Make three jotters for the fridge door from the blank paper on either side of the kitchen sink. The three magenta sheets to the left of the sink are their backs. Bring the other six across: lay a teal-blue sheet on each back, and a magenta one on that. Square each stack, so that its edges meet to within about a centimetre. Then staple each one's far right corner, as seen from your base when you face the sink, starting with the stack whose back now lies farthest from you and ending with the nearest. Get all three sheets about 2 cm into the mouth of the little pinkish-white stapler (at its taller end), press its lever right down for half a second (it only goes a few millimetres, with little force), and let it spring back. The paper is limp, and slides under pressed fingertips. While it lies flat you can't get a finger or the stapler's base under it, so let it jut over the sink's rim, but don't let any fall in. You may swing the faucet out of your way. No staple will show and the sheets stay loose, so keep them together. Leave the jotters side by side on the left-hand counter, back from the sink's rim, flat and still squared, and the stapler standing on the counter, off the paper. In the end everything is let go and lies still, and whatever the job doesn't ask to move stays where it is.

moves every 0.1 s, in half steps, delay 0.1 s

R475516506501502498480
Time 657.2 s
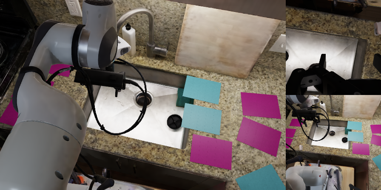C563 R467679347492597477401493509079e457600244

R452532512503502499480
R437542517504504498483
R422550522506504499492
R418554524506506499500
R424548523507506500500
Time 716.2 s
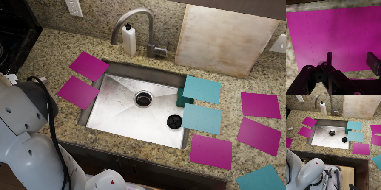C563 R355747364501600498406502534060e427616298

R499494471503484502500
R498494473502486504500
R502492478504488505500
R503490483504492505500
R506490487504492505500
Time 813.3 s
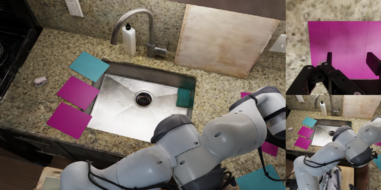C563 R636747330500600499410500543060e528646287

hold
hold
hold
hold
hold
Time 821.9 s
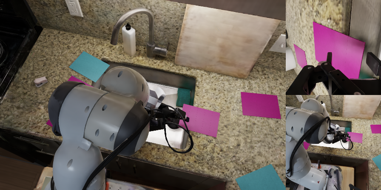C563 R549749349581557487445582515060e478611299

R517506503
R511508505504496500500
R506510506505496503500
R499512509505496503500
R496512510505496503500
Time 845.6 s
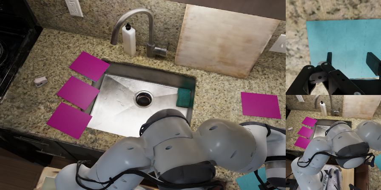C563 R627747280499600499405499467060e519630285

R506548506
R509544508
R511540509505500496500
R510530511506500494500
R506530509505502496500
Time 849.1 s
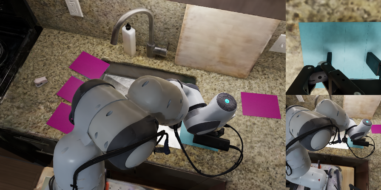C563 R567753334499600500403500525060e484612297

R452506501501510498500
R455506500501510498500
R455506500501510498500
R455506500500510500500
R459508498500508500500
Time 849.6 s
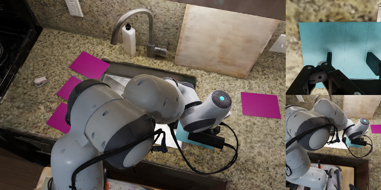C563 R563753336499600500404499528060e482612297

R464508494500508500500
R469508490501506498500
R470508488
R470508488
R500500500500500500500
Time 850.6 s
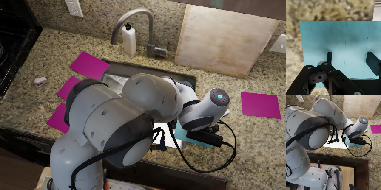C563 R562753338500600500404500529060e482612297

R497500498
R497500498
R497500498
R497500498
R497500498
R497500498
R497500498
R497500498
R497500498
R496500500
R496500500
R496500500
R496500500
R496500500
R496500500
R496500500
R496500500
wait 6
R502482501
R502462501
R490446508499500494500
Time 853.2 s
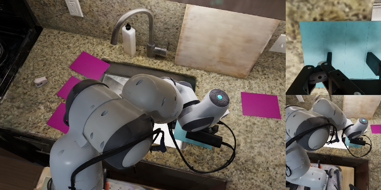C563 R562752337499600499404500529060e481611296

R481434514499502490500
R463444524496502476500
R446460530492502464500
R437476536492502452500
R430486539493502448500
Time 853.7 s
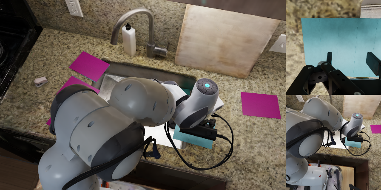C563 R558744339512599493405513528060e476607291

R432488540493500448500
R437486540493502448500
R445484541493502448500
R452480543494502446500
R468486536489502443500
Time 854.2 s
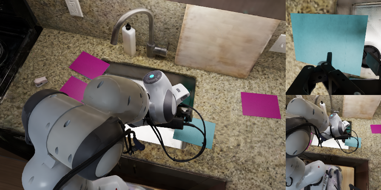C563 R542744345542589485414545524060e464605290

R484492533486502439500
R509510527486502437500
R529520521487502435500
R541512521488500448500
R553506524492498457500
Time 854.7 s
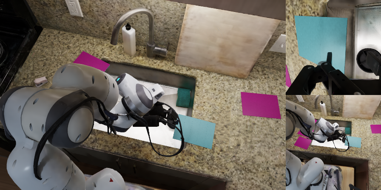C563 R534748346563574479429567521060e449610300

R558498527495496464500
R556494531498498473500
R549490531501496479500
R543488532504496486500
R540488530504496490500
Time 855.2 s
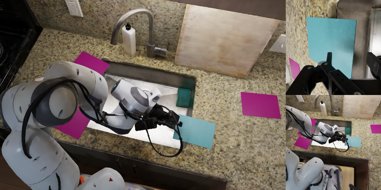C563 R541752344576559474443580516060e437623312

R540486530504496493500
R540484530506496494500
R540482530506496494500
R536482530506496494500
R530480531506496494500
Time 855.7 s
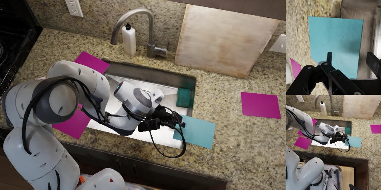C563 R544752343577558474444581516060e437625314

R525480532506496494500
R522480536506496494500
R521480534506496494500
R521480534506496494500
R520482529503496495500
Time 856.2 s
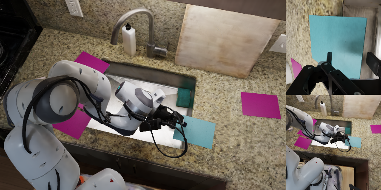C563 R546752344577558475444581516060e437626315

R512488519
R505494510
hold
hold
R497500498
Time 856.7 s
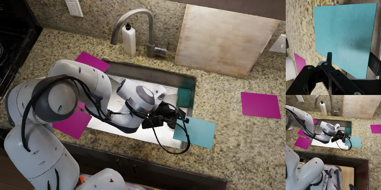C563 R548750348579557476445582517060e436627316

R495500497
R495500497
R497500498
R498500496
R499500494
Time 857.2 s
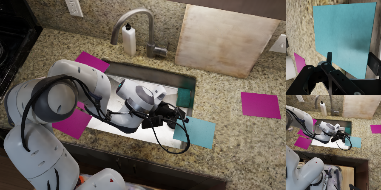C563 R548750348579557477445582516060e436627316

R499500494
R499500494
R498500496
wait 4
R498500499502502501460
R498500499502502501460
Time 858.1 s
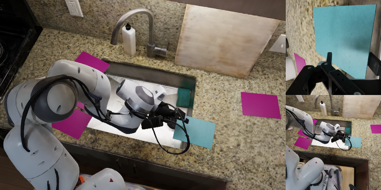C563 R548750347579557476445582516058e436627316

R498500499502502501460
R497500501502502501460
R497500501502500501462
R497500501502500501471
R497500501502500501480
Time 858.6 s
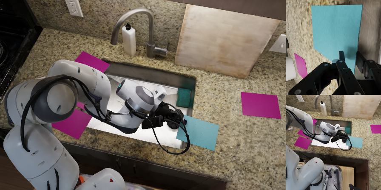C563 R548750347579557476446582516016e436627316

R497502501502500501489
hold
R494508498
R496508500
R496508500
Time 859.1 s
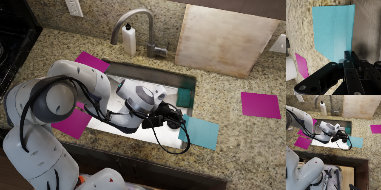C563 R548749347579557477446582517002e436627315

R496506500
R496506500
R496506500
R496506500
R469480509502500511499
R439456518507500523499
R414430524509500531499
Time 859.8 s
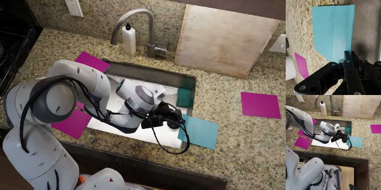C563 R547749348578558478444581517002e437624313

R402408523510502537499
R397402517509502541499
R403408512508502543499
R422438500504502538499
R425458502506500539499
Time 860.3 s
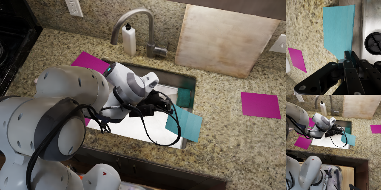C563 R531733354569570482433571522002e449607290

R439474506508500536499e738488367
R432460521515502540499
R425446528521504546499
R431432527522506544499
R436430523521506546499
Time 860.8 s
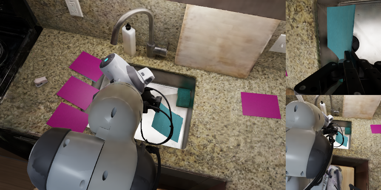C563 R516729355551585486418553524002e481602269

R437438514519508548499e600540395
R435444509518508549499e582542405
R436450504517506548499
R433456500517506548499
R430462498516504550499
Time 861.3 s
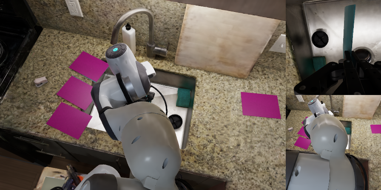C563 R500720359521598497408521532002e499609251

R429464500516504550499
R428464502517504551499e548548436
R429464504518504549499e540548440
R430464506518506549499
R430466506519506548499
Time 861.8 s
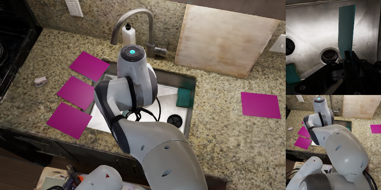C563 R484714360489599508407487535002e510619240

R429468504518506549499
R425474502518504549499
R422482500518504549499e537558460
R417490497518504549499e532556464
R413498495517506548499
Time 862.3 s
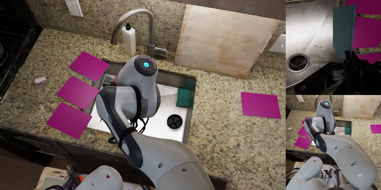C563 R468708361460589520417455533002e517628233

R444504495512504534499
R443508492511504531499
R439510492512504534499
R448512496511504528499
R500500500500500500499
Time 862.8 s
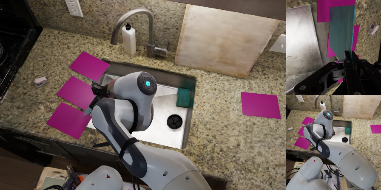C563 R454708360444578528428438530002e521635230

R500500500500500500499
R512492503
R517496503
R517498503
R518500502
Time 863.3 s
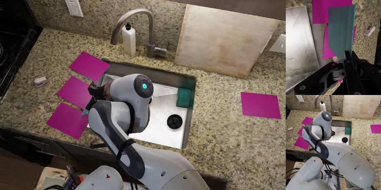C563 R451708360443577529428436528002e521635230

R518500502
R518500502e500500500
R517498499e495496497
R515496495496500500499e490490494
R511492490496498500499e480480490
R505490484496496500499e470470488
R503490481496494500499e459458486
R498494477497492498499e448446488
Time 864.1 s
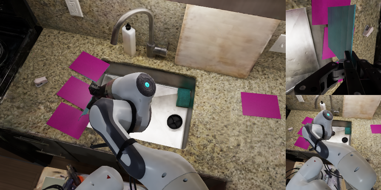C563 R451706359441576527429435528002e520634228

R494500475495492497499e437434491
R491508473495492497499e425424495
R486514470492490497499e416418499
R483520470492490497499e410414504
R479524470493492500499e404414510
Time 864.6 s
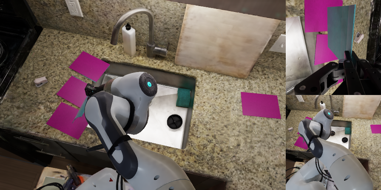C563 R448700354436573524431432524002e511627224

R474528474493492500499e398414516
R471534475493494503499e393416523
R466540479494494506499e393418531
R464544482494496506499e393422539
R464548486495498508499e395426547
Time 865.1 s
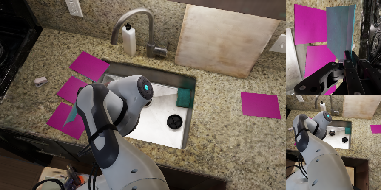C563 R440699349429568520435427521002e497617223

R463552491496500510499e395432554
R464556496498502511499e400436560
R467560500500504512499e403442567
R467562503500506512499e409448573
R471564508501508513499e414454576
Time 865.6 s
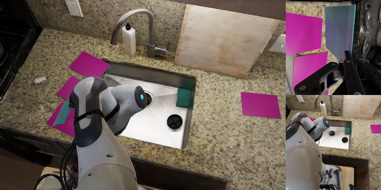C563 R430701348422559521444419519002e481608228

R474564512501510513499e422458578
R479566515502512511499e430464581
R483566515502514511499e437470581
R488566516502516508499e443474580
R493566515502516508499e449478577
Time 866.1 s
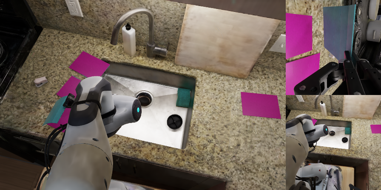C563 R423706351418549529454413517002e469602237

R496564514501516506499e458482573
R500562512501516506499e465486570
R501558510500516504499e471488564
R505556508498514503499e477490559
R508552503497510501499e482492550
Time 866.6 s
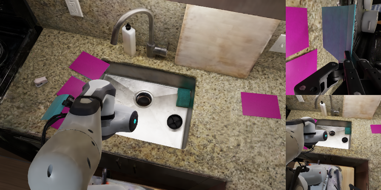C563 R421710354418542538461409515002e463600244

R507546500496508500499e487494544
R509542496494506498499e492496535
R509538494494506498499
R509538494494504498499
R507538493494504498499
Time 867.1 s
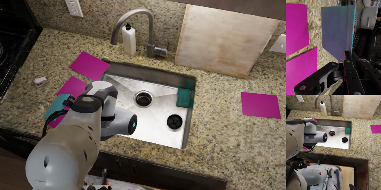C563 R420712355418540541463409515002e461599247

R507534493494504498499
R505526496494502498499
R504514498
R502504501
R501496503
